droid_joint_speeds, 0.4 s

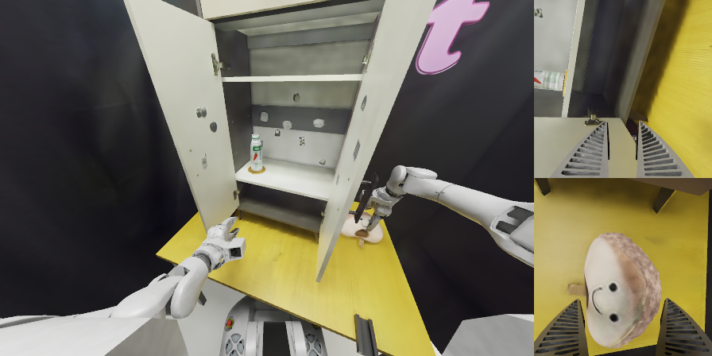R joints -27 -62 -51 -70 -11 -19 63, 443 -508 129, 24 -3 -97, 92 -30 24, 117. L joints 75 73 55 -156 26 67 9, 310 161 250, 89 -15 -44, -45 -10 -89, 41. Base. Camera -110 27 754, 84 0 -54, 0 -100 -1

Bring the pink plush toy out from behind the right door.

[0.14, 0.17, -0.24, 0.36, 0.05, 0.18, -0.15, 0.01, 0.00, 0.00, 0.00, 0.00, 0.00, 0.00, 0.00, 0.65, 0.000, 0.000, 0.000]
